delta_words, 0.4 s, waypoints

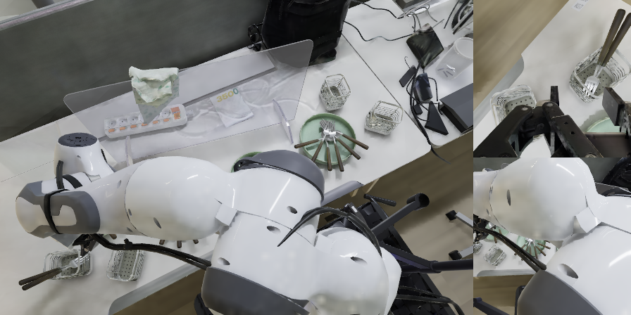R -418 812 84, -30 80 -52, -89 -3 46, 51. Camera 1039, 0 92 38, 100 0 0

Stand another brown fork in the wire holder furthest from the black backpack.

R right 92 down 16 away 17 tipaway 19 ccw 11 tipright 9 open 21
